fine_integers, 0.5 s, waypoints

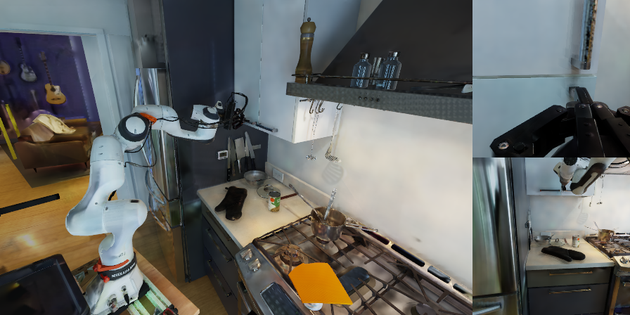R 850 46 564, 89 -39 -24, -23 6 -97, 0. Camera -207 -775 867, 70 60 -38, 65 -76 0
84969,4611,56421,-11625,17020,-13742,0

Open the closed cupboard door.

85652,-42,53717,-9626,18110,-15860,5421
